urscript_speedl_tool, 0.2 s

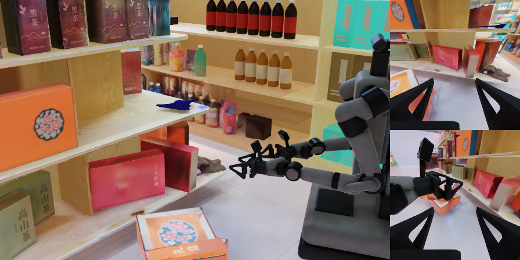R 313 758 1709, -91 11 -41, -41 1 91, 89. L 173 747 1638, -88 7 47, 48 0 88, 89. Base. Camera 1002, 0 34 94, 100 0 0

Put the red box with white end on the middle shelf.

speedl(in_tool([-0.068, 0.000, 0.007, 0.00, 0.00, 0.00]), a=5) # right
rq_move(2) # right
speedl(in_tool([-0.068, 0.000, 0.005, 0.00, 0.00, 0.00]), a=5) # left
rq_move(2) # left
set_base([0.000, 0.000, 0.00])
